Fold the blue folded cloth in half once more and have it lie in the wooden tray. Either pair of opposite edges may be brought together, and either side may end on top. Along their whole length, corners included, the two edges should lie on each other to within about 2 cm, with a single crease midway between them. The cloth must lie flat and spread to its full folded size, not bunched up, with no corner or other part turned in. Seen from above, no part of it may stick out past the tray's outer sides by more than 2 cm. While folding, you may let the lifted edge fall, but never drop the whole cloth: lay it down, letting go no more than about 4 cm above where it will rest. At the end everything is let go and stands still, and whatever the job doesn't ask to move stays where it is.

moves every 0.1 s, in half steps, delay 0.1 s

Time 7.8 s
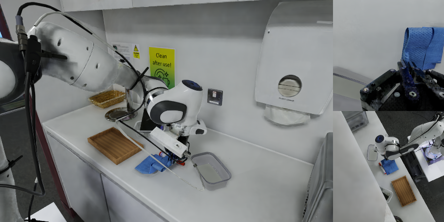C526 R502627409482597513423478560008e418518344

R412394547493506495491
R414402545493508495491
R420406542493520493491
R427408537491532493491
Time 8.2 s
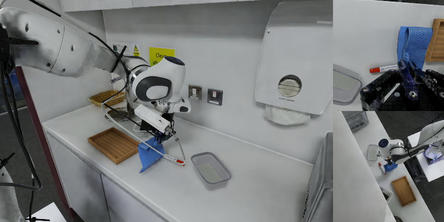C526 R489612419482597514425478562008e409515340

R429422525491544493491
R429436515491550493491
R425460500493552493491
R419484489493554493491
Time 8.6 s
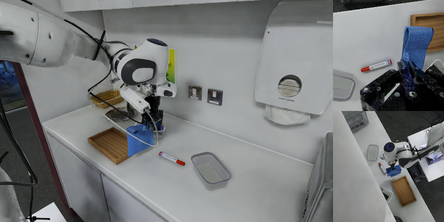C526 R478600426486598516440479577008e401514335

R416498481493554493491
R416504481495556491491
R418506481497558491491
R418506483498560489491
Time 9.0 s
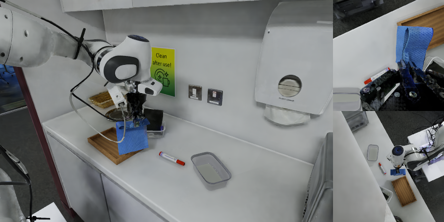C526 R466600426489598515461482590008e393514329

R416504483500560490491
R415504484502560490491
R417504485501560492491
R417504485503562492491
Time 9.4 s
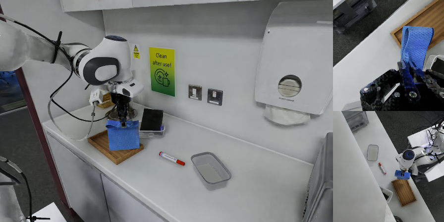C526 R453600425494599515486484598008e383515323

R419504487503562492491
R421504487503562492491
R423504488503562492491
R425504486503562492491
